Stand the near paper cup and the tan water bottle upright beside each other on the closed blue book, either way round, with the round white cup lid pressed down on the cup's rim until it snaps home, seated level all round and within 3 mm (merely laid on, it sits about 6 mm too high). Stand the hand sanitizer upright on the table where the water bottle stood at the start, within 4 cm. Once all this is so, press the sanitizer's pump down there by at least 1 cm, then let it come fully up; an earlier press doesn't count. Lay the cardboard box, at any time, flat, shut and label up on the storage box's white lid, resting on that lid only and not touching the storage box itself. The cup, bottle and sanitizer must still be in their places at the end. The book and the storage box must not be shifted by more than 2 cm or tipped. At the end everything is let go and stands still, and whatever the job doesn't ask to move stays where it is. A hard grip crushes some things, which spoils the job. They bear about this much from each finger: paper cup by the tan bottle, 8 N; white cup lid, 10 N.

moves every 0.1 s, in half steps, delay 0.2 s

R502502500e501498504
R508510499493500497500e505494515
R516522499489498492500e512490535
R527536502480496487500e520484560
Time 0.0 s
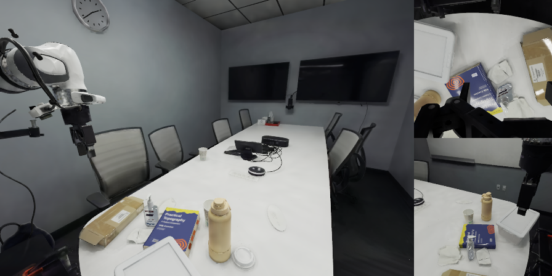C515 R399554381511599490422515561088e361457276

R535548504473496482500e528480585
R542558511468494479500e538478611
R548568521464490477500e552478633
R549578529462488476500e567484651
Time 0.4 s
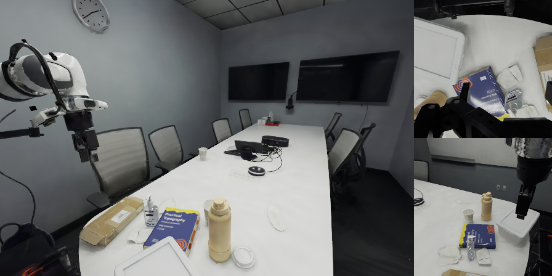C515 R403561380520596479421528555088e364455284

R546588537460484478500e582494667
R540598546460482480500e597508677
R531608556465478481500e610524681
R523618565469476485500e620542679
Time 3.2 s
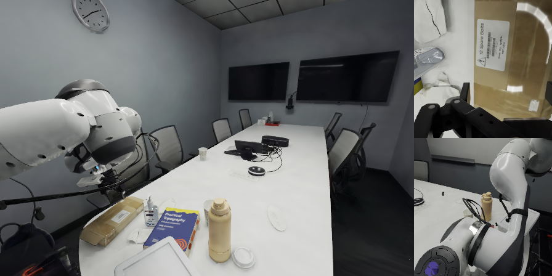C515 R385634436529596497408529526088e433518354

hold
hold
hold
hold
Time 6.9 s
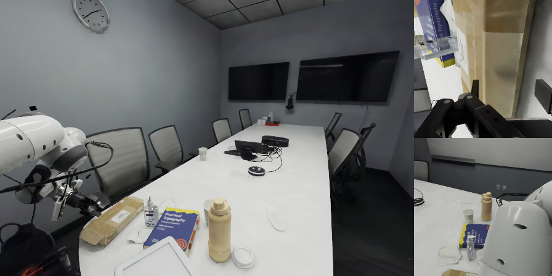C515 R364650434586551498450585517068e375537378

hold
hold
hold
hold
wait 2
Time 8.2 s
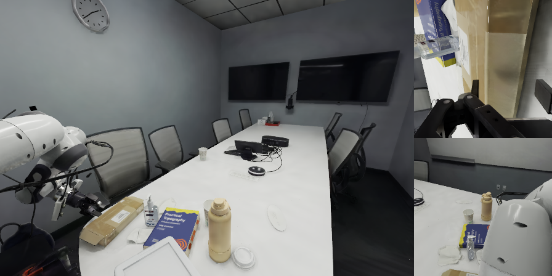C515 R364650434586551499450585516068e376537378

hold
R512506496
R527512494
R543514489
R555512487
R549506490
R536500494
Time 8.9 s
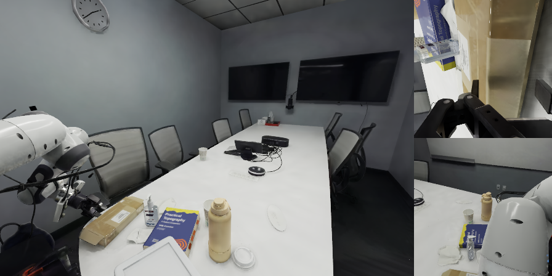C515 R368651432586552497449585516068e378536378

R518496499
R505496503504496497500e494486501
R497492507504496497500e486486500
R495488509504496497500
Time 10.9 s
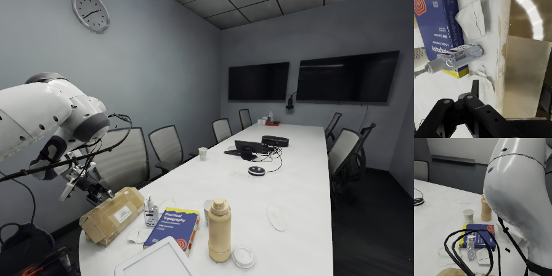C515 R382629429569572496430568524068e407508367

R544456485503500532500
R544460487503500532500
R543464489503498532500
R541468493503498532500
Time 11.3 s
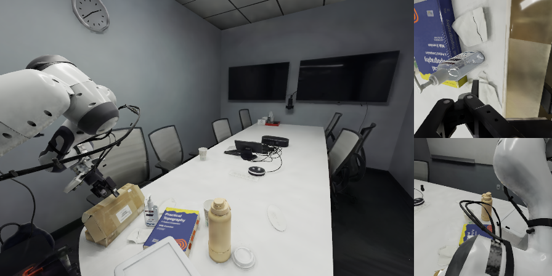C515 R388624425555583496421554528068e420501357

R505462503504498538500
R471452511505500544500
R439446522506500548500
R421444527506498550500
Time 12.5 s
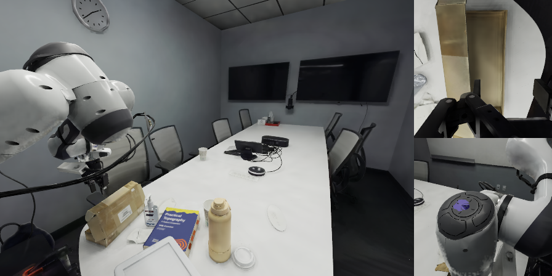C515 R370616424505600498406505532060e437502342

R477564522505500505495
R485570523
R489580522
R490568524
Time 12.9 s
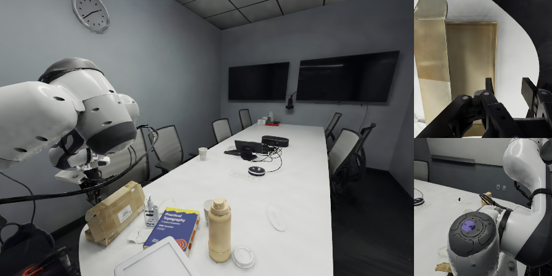C515 R365627421500600497405501531039e439509344

R492562524
R496552525
R500546526506502499500
R500542526506502499500
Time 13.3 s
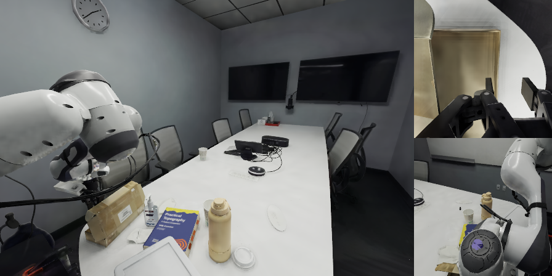C515 R364636418499600497405500531039e439513346

R501536528506502497500
R501532528506502497500
R499528531506500497500
R499526531506500497500
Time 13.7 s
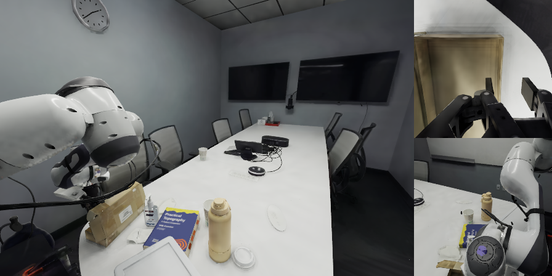C515 R364642416499600497405500531039e439516347

R499524533506500497500
R499524533506502499500
R499520535506502499500
R498516535506502499500
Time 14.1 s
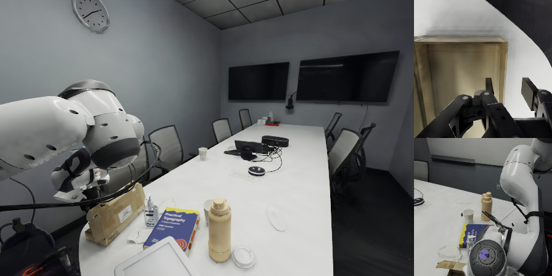C515 R365645415499600497405500531039e439518347

R498512537506502497500
R498508537508502497500
R498508539508500497500
R498508537506500497500
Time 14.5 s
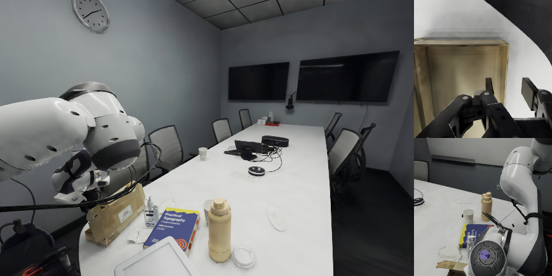C515 R365646415499600497405500531039e439519347

R497508531
R497506521
R500504512
R503502504
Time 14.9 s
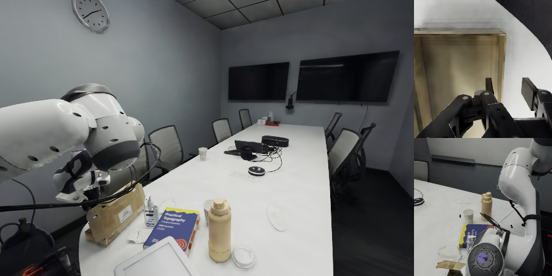C515 R364647418500600499405500531039e439520349

R504500497
R505500495
R503498495
R503498495
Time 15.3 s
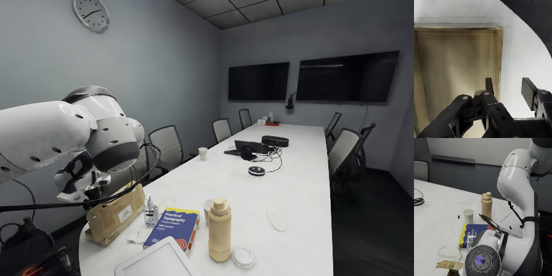C515 R364647420500600500405500532039e438521349

R503498495
R503498495
R503498495
R503498495
R503498495
R503498495
R501496496
R502496498
R500496498
R500496498
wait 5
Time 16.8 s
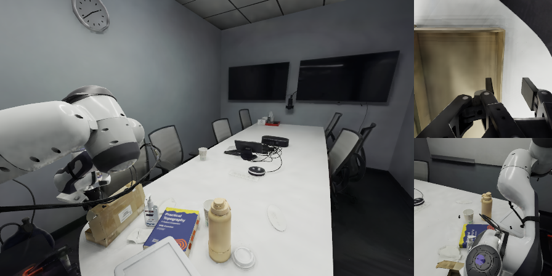C515 R364647419500600499405500532039e438521349

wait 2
R502530500500502500500
R504560499500504500500
R502562500
R494560503
R485552510503504504500
R482540517503504504500
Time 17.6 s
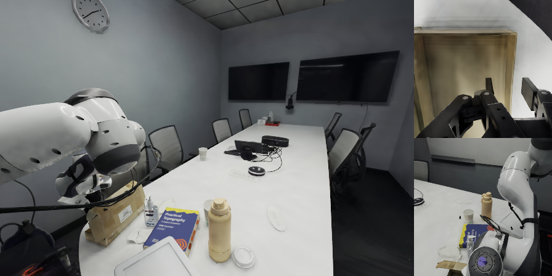C515 R367651417502600499405502532039e439522349

R482534517503504504500
R483526519503504504500
R484522517
R484520517503502504460
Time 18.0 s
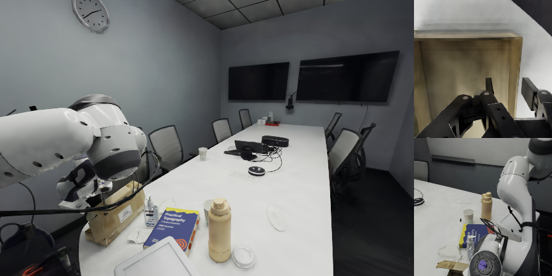C515 R367655417502600498405502532039e439526349

R484518515503502504460
R484518515503502504464
R484518515503502504474
R488518512503502504485
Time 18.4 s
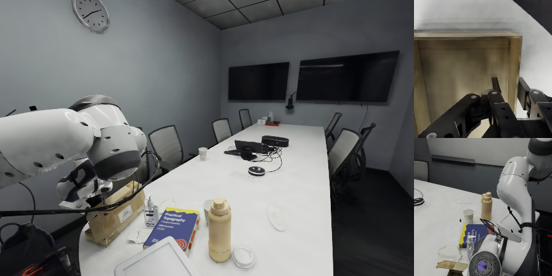C515 R367656417501600498405502532020e439526350

R493514509502502502495
R495512507
R495512507
R495512507
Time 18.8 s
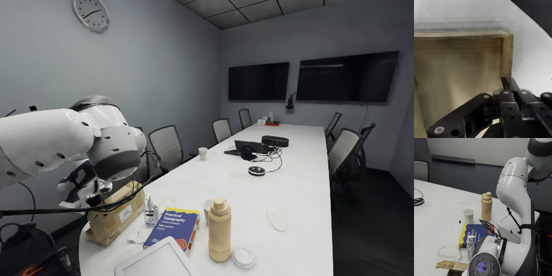C515 R365656418500600499406501533004e438526350

R495512507
R495512507
R495512507
R495512507
R499472504
R500432502502504502496
R506394499500508502496
R516362489500512500496
R530346475497512496496
R541344463497510492496
R543348455494510491496
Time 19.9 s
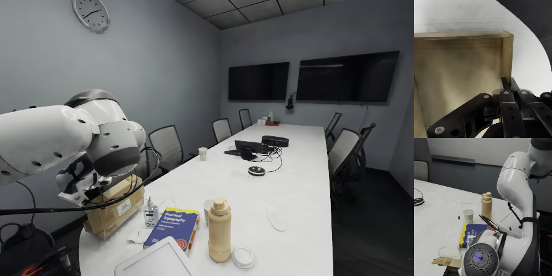C515 R363645422496600501407496537004e439521348

R543352453494510491496
R541356451494510491496
R541358453494510491496
R535400456494506489496
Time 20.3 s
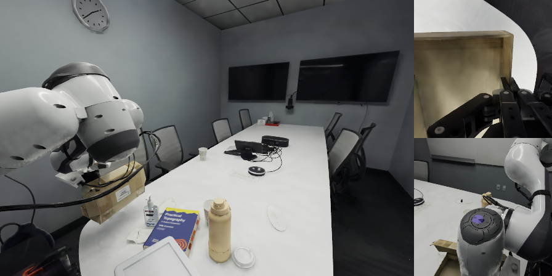C515 R366623422495600502410495543004e442509340

R532442460494502489496
R525476464494500491496
R519490469495498493496
R518490471495500493496
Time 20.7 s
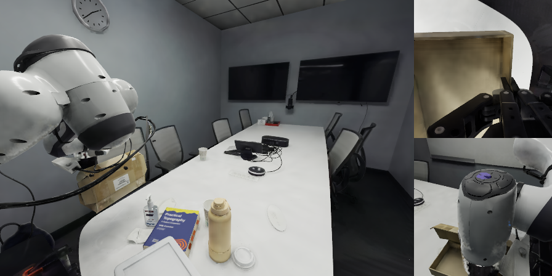C515 R368609420497600502412496546004e443501333

R520490474495500493496
R519488479497500494496
R514488488
R509492492
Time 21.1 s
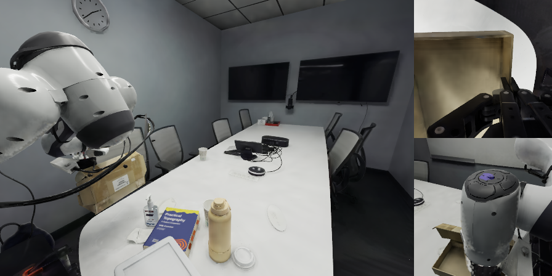C515 R369609417498600500412499547004e442499332

R504496497
hold
hold
R499502504
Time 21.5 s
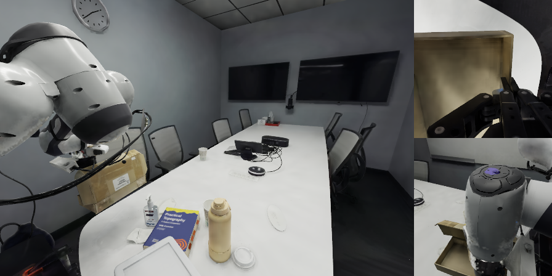C515 R371608415500600500412500547004e442497330

R499502504
R497502505
R497502505
R499502504
R499502504
R499502504
R502500502498502502496e500502500
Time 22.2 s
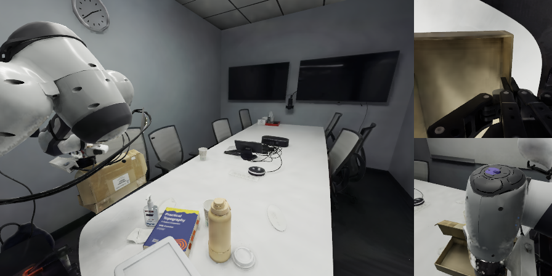C515 R371608415500600500411500546004e442497330

R517498495496508503496e498492490
R540496485492518503496e496474476
R571492474488528502496e491452457
R601488461486540500496e480428438
R626484451486552500496e466406425
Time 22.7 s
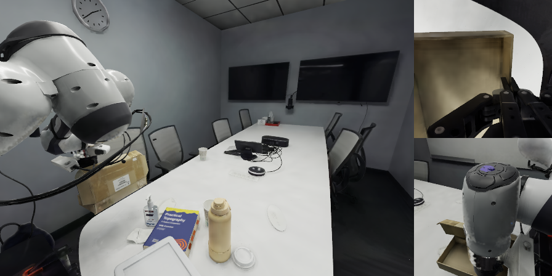C515 R373607414498600497414500551004e442496328

R641482443486562500496e448388415
R653480433486572498496e427376412
R662482421487580496496e405370416
R668482412487588492496e387368425
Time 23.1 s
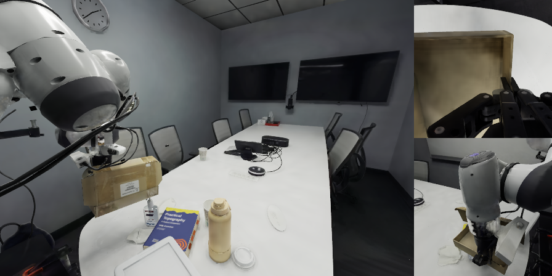C515 R389605408491599488431503572004e440487318

R675484405488596488496e367372440
R682486398490600485496e353380457
R687486391493604481496e344392476
R690488382492606477496e340406497
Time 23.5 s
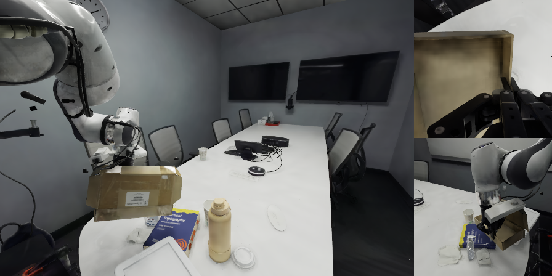C515 R413601398481597487471507595004e430473306

R686488371494604475496e341422518
R679488364493600471496e348438537
R667488358493594469496e360452551
R651488358491586469496e374468563
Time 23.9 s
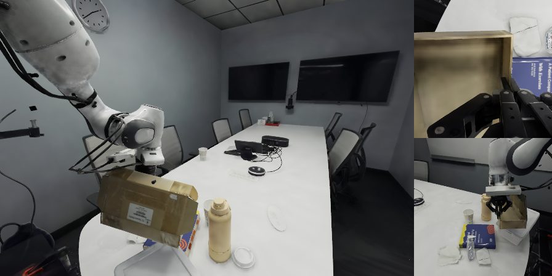C515 R441598384480598496526509596004e413461302

R628490362491576471496e393480568
R606488378492566475496e409488565
R581486398492552477496e426494558
R552492421491534483496e446498545
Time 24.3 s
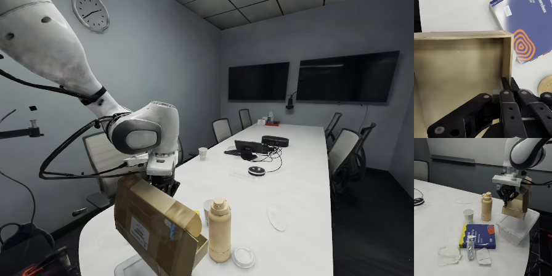C515 R464595366491600503566504575004e398456306

R524500448492520489496e465500532
R507506466493510493496
R502508475495506497496
R499508480498506498496
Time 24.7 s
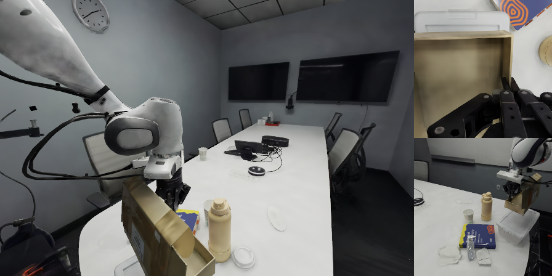C515 R473593357499600502577500563004e391455312

R499508484498506498496
R499508484
R500508486
R498506490
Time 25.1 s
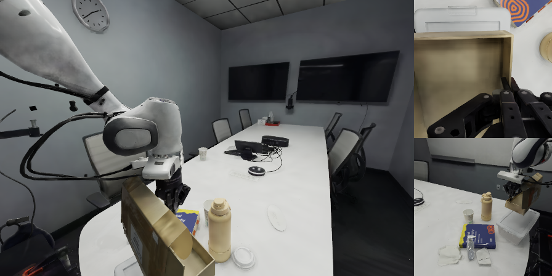C515 R473593356500600501578500562004e390455313

R499502496
hold
hold
hold
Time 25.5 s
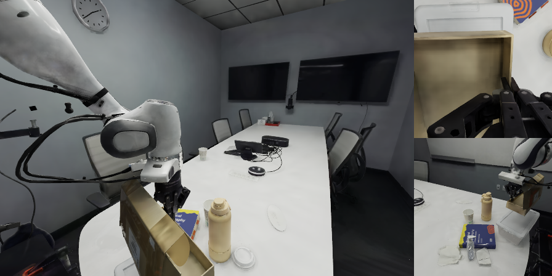C515 R473594354500600500579500561004e390455313

hold
hold
hold
hold
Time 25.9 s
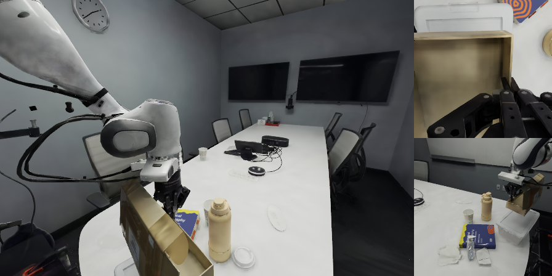C515 R473594354500600500579500561004e390455313

R500524498
R500530502
R499548506e620516379
R495548517511500506496
R490554524516500510496
R486574525514500510496
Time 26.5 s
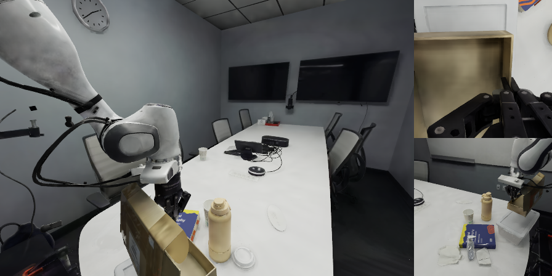C515 R474597351504600493579501561004e396456308

R486590525511498508496
R486588525508498509496
R488586524508498509496
R493580521505498507496
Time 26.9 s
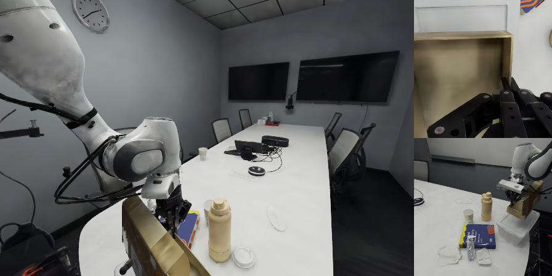C515 R474606351504600497579499561004e410459296

R495572519503498506496
R495566517503500506496
R494554515
R494548513
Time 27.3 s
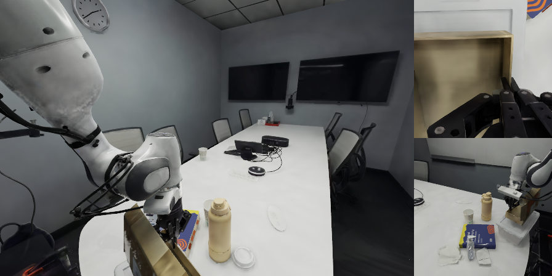C515 R473615352502600499579499561004e420465293

R494542511
R493540509
R491540509
R491540509
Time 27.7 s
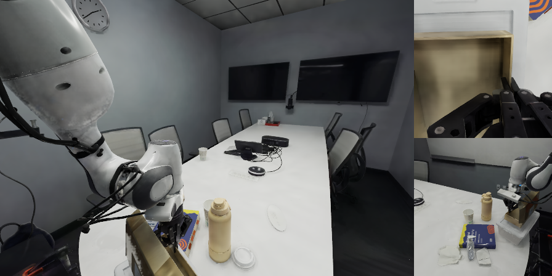C515 R474620353501600500579499561004e425468293

R491542508
R491536508
R491530508
R491526508
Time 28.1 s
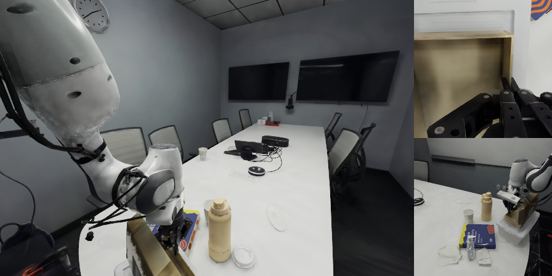C515 R474622353501600500579499561004e428470293

R491522508
R491518506
R495512505
R498506502
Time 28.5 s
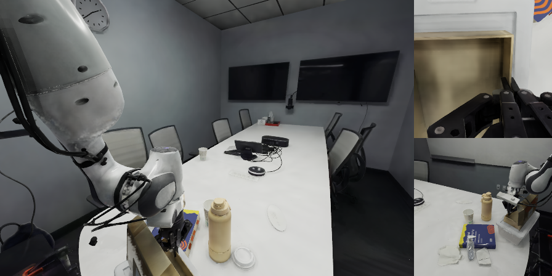C515 R473625353501600500579499561004e429471294

hold
hold
hold
hold
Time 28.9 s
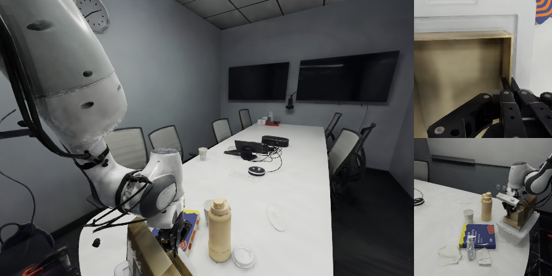C515 R473626354500600500579500561004e430472294

R498502500500498500520
R498502500500498500520
R498502500500500500518
R500500498500500500509
R502498498
